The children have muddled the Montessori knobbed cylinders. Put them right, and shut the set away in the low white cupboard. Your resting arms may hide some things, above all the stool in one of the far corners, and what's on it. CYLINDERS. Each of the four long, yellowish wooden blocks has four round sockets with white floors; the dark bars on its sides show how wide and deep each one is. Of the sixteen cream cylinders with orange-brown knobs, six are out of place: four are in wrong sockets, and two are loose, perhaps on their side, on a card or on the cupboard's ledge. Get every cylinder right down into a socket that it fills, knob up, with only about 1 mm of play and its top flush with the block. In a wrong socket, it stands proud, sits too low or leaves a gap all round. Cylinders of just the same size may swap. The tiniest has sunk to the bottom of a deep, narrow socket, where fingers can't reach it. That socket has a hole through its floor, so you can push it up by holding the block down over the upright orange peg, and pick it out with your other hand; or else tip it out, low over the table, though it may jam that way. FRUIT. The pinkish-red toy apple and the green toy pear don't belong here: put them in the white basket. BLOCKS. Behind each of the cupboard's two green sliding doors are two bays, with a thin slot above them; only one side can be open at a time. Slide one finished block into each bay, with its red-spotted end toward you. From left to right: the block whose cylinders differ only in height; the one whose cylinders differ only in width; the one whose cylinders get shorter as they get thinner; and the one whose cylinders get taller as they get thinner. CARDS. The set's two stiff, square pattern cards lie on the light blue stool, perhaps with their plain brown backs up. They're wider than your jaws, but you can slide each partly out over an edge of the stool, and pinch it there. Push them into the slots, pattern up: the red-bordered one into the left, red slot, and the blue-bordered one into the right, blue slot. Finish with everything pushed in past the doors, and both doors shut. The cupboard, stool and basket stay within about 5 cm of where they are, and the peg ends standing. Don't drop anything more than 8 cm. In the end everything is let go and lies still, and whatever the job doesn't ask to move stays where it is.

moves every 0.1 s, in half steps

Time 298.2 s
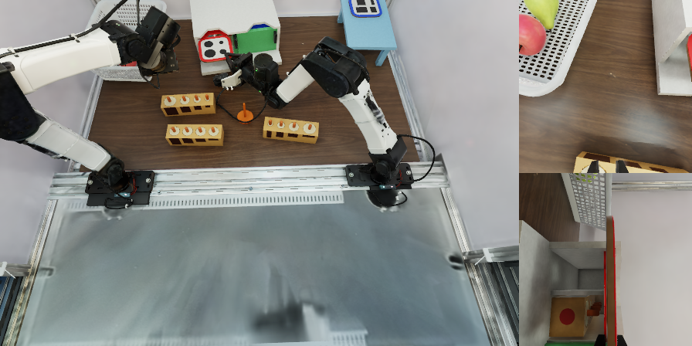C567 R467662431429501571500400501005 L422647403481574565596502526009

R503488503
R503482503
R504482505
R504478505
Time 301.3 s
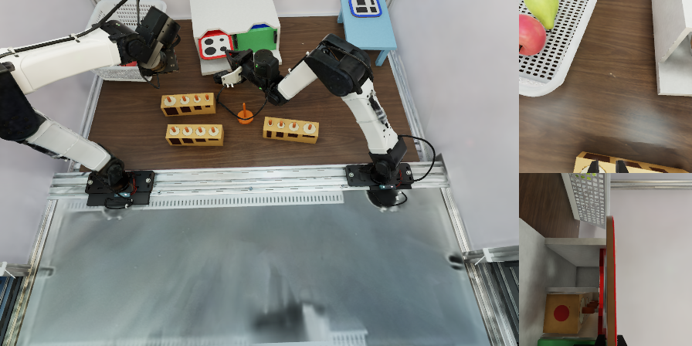C567 R468660432430503571498400502005 L422647403481574565596502526009

R492502528
R493502532
R491502533
R493504535
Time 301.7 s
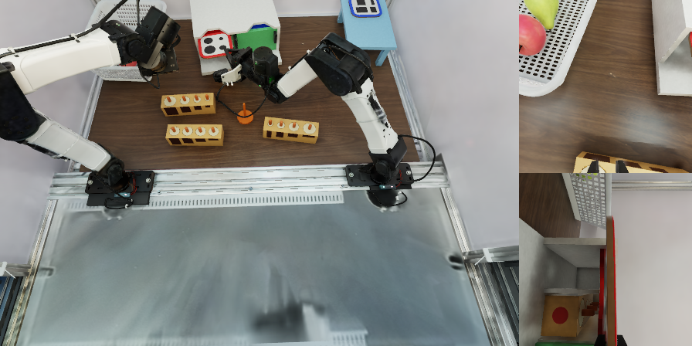C567 R467660434429504570497400502005 L422647403481574565596502526009

R493504535
R494504534
R495504535
R494504536
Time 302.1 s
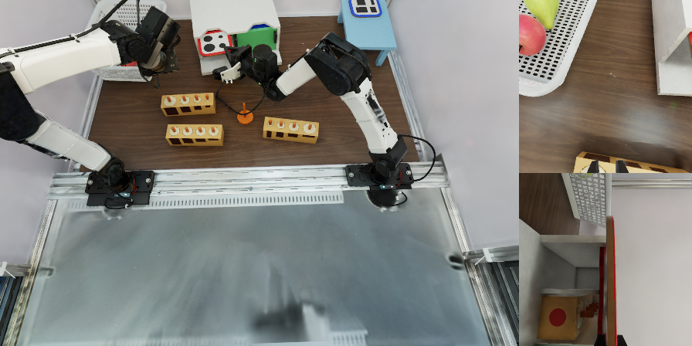C567 R467660436429503570497400502005 L422647403481574565596502526009

R494506534
R495506535
R494508534
R494508534
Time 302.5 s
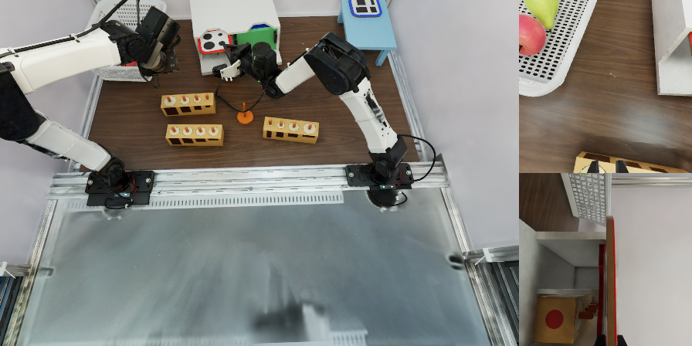C567 R466660439429503570498400502005 L422647403481574565596502526009

R495508535
R495508535
R495508535
R495508535
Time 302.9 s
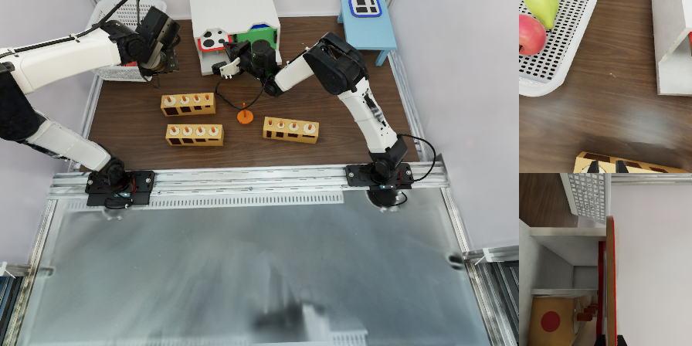C567 R466660442429503570498400502005 L422647403481574565596502526009

R495508535
R496508532
R496508532
R495508535
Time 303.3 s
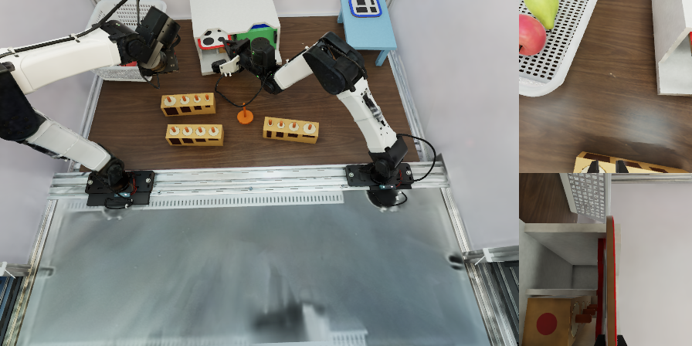C567 R465660444429503570498400502005 L422647403481574565596502526009

R495508535
R497508534
R496508527
R498508523
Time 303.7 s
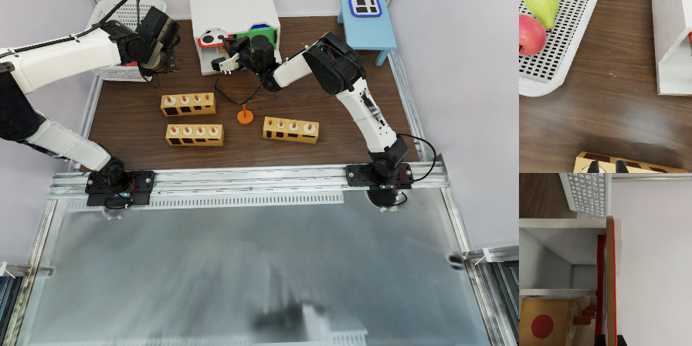C567 R465660446429503570498400502005 L422647403481574565596502526009

R498508520
R500508518
R499508517
R499508514
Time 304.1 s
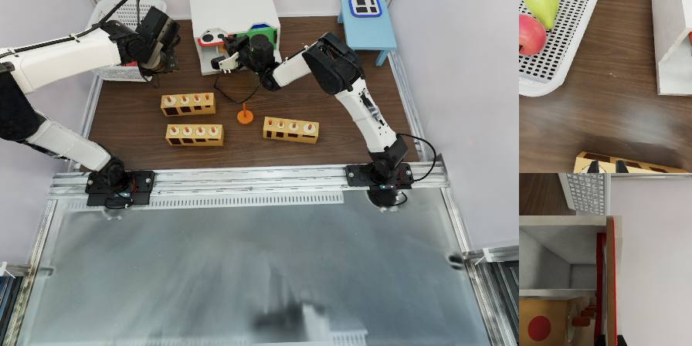C567 R465660448429502571498400502005 L422647403481574565596502526009

R501508507
R501508504
R501508502
R501508502
R502508499
R502508499
R502508499
R500508497
R500508497
R499508498
R499506498
R499506498
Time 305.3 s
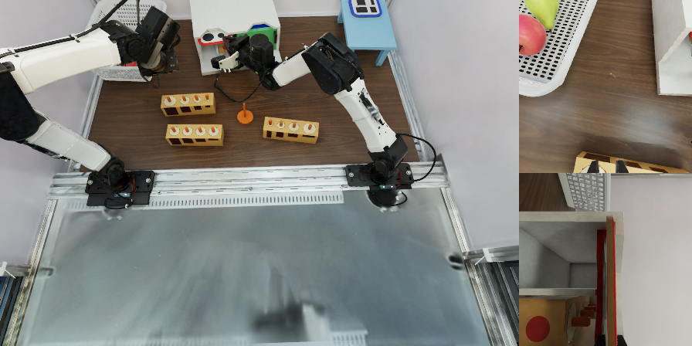C567 R465660449430502571499400501005 L422647403481574565596502526009

R499504498
hold
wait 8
R500500500500500500540
R500500500500500500540
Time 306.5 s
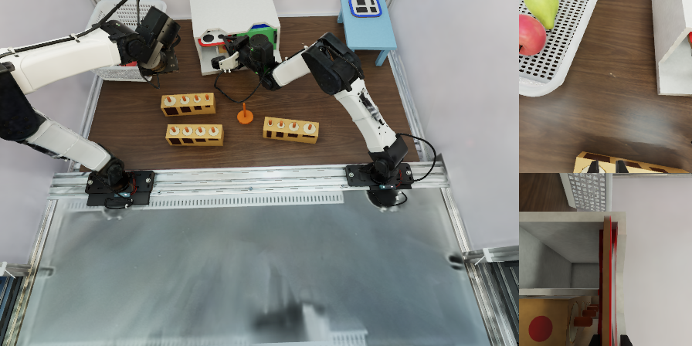C567 R465661449430502571499400502027 L422647403481574565596502526009

R500498500500500500538
R500498500500500500508
R516492484500500500505
R531484469
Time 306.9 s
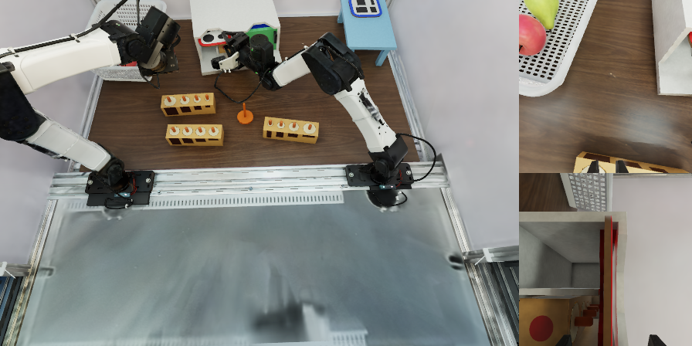C567 R465661449430503571499400502049 L422647403481574565596502526009

R541462453 L523510515499502498500
R543418446 L546522530499504498500
R526388463509500511500 L544520531
R532384463510502512500 L560512541500504494505
